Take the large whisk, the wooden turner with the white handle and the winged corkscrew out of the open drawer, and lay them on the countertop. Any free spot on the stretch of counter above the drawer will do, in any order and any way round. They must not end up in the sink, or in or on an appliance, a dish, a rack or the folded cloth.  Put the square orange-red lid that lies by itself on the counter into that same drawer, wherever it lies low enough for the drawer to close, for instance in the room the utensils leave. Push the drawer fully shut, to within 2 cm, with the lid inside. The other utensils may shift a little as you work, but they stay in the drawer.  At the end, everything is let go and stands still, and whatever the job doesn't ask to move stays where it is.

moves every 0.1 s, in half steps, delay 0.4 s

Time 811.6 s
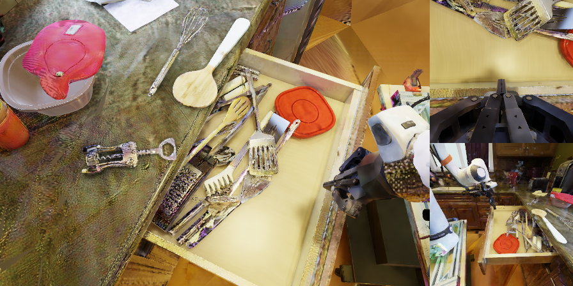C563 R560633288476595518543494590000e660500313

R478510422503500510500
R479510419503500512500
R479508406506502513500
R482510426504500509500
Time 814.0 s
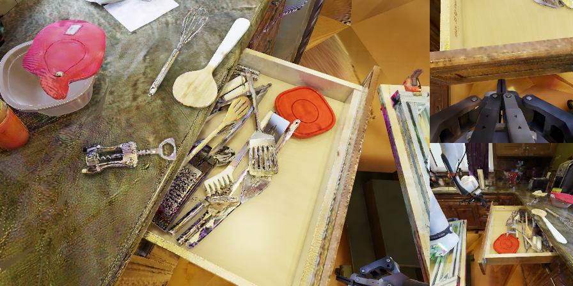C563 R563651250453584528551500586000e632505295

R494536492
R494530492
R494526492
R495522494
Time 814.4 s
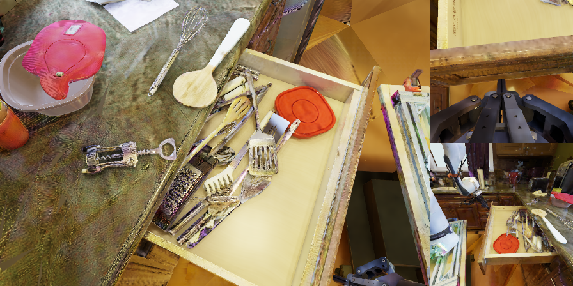C563 R563653250453584528551500586000e629506294

R495522494
R497522495
R497520495
R499516494
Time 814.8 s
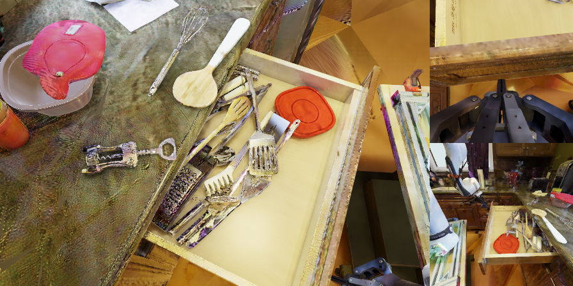C563 R563654250454584528551500586000e627506294

R501510493
R502504495
R502500495
R501498497
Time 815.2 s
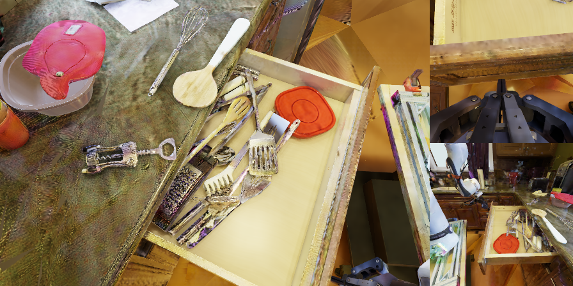C563 R562656250454584528550499587000e626507293

hold
R501496502
R501496502
R502496504
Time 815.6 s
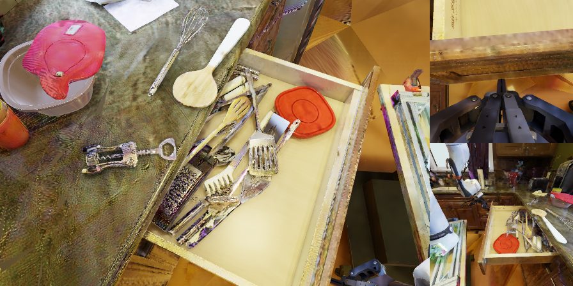C563 R562657249454585527550499587000e624508293

R502496504
R502496504
R502496504
R502496504
R502496504
R502496504
R504496503
R504498503
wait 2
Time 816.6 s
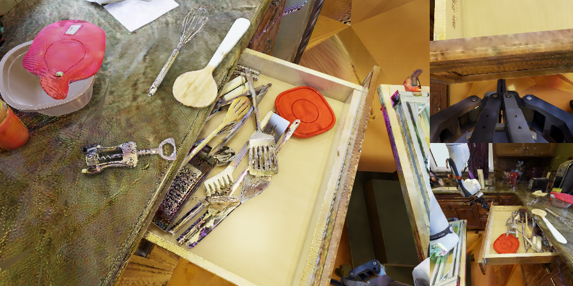C563 R562657249454585526550500587000e625508293

hold
hold
hold
R492500502
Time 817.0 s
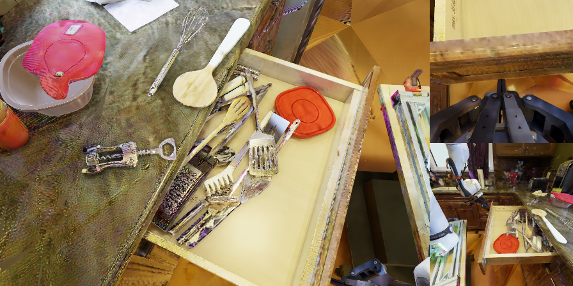C563 R562657249454585526549500587000e625507293

R485500505
R476500509
R469500510
R467500509
R464500508
R463500507
R459500507
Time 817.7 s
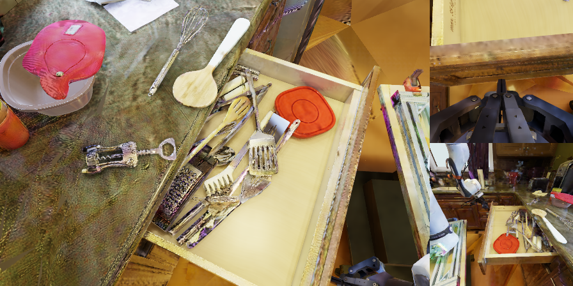C563 R561656251454585527550500586000e625507294

R444500513
R430500520506498504500
R407500532508498507500
R387500541510500511500
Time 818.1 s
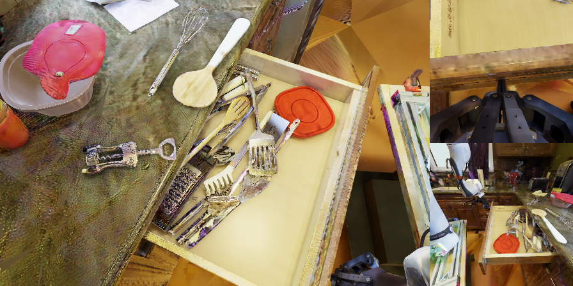C563 R559656252454585526550501586000e624507294

R399502535509500509500
R392502539510502511500
R388502540510502511500
R410504530511502508500
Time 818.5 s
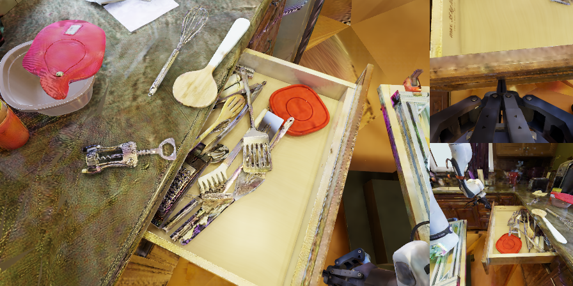C563 R553656255453584526549501587000e622508295

R405506533511502510500
R397506536512500512500
R414508528511500510500
R403508533511502510500
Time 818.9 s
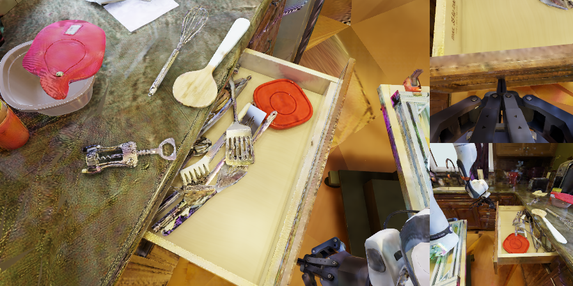C563 R542656260449582527549502587000e619510296

R394508538512502512500
R408508531511502510500
R399506535512502512500
R392506539513502514500
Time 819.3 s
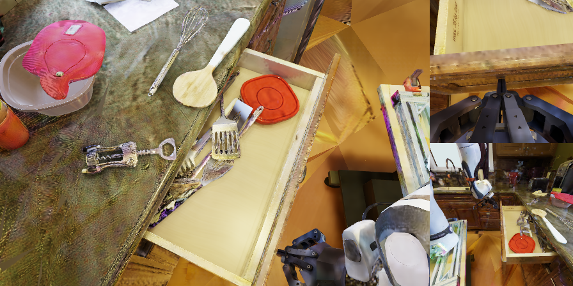C563 R533655264447580529549502587000e615511297

R409506533512502512500
R400506537511502513500
R393506540511504514500
R409506533511504513500
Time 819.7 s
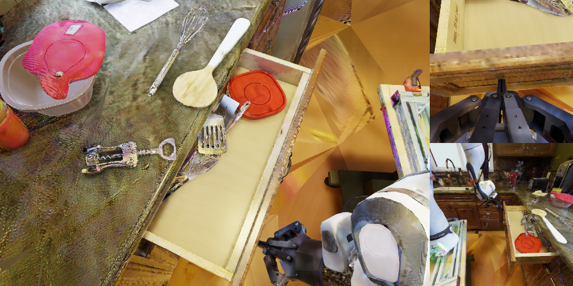C563 R524656268444577530549501587000e611514298

R398506538511504513500
R391506541511504514500
R407508534511504513500
R398508538511504514500
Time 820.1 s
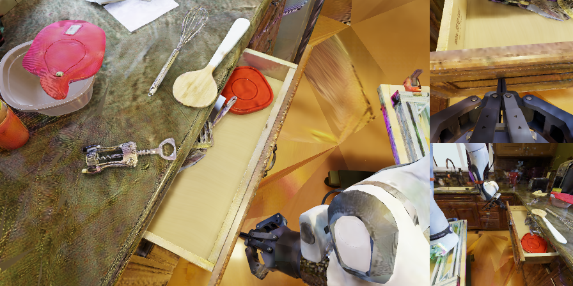C563 R514655272441574532548501588000e607516298

R391508541512504516500
R409508533511504514500
R400508537510504511500
R395508540509504509500
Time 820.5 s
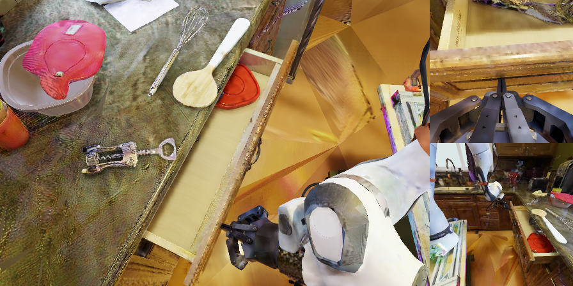C563 R505655277438571534549501587000e603519299

R410508534508502507500
R408508535509500505500
R412510534509500505500
R417512531508498503500
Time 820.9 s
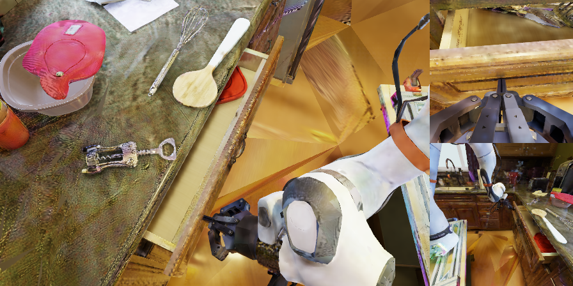C563 R496655281436568536550502587000e599523299

R433514523507498501500
R441514520506498499500
R446516517
R455516513
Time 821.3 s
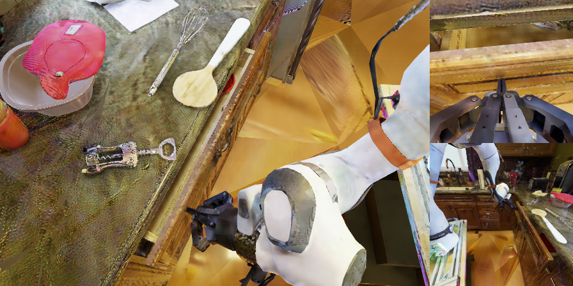C563 R486654285434565537551502586000e596526301

R457518512
R459518511
R459518511
R457518512
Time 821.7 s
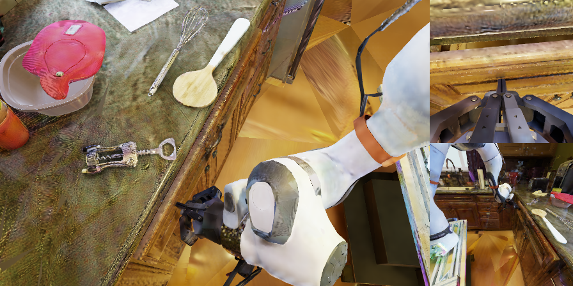C563 R482654287434565537550501586000e594528301

R457518512
R457518512
R462518509
R468518507
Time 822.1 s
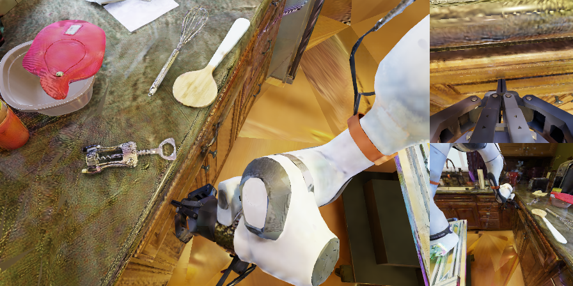C563 R480654288434565537550501587000e593529302

R473518504
R475518503
R479516501
R483516502
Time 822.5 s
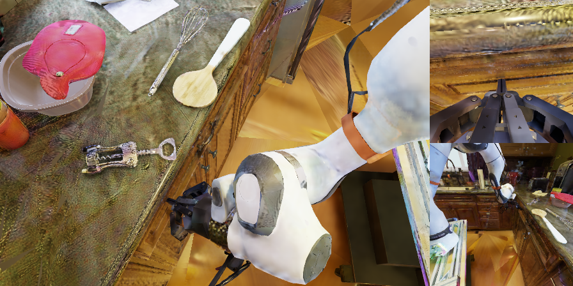C563 R477654289434565537550501587000e592530302

R487514502
R488508503
R500500500500500500500
hold
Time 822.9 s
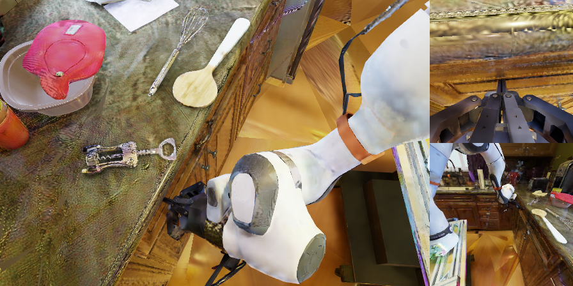C563 R476655289434565537549500587000e591531302

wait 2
R514494493
R527488487
R550464476501502502540
R573440467501502502540
R591416463501502502540
R601398469503504501540
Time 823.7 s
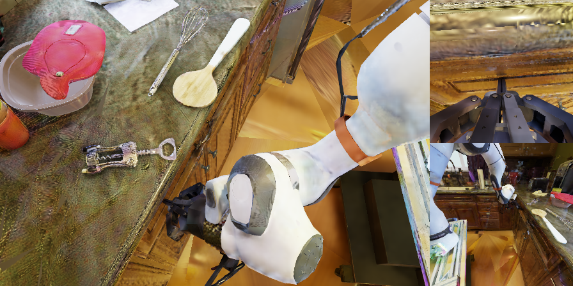C563 R476656289434565537549500587000e591531302

R596404483504504500540
R587418496507506501540
R570448506507506501540
R557472512508506498540
